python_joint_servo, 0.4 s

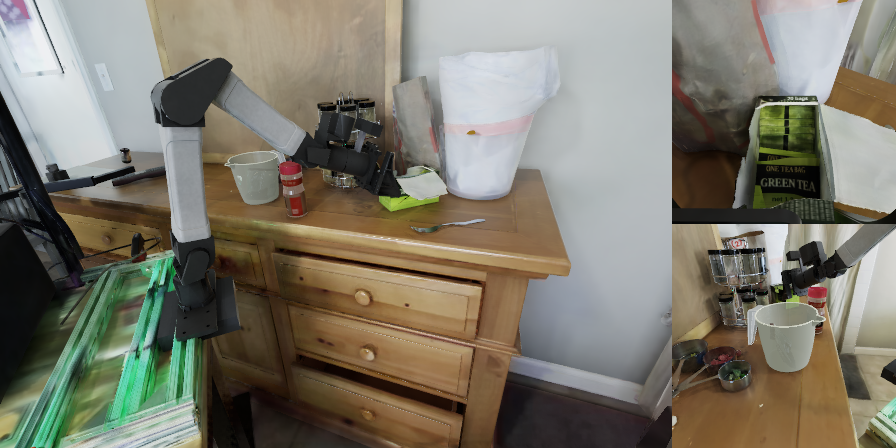R joints 16 100 56 21 16 6, 478 96 44, 93 -1 -38, -1 -100 0, 65. Camera 119 -593 355, 26 85 -46, 94 -33 -8
arm.servo_j([0.283, 1.743, 0.970, 0.371, 0.272, 0.113])
arm.gripper.move(0.065)

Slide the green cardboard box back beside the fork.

arm.servo_j([0.209, 1.726, 0.978, 0.337, 0.151, 0.061])
arm.gripper.move(0.060)
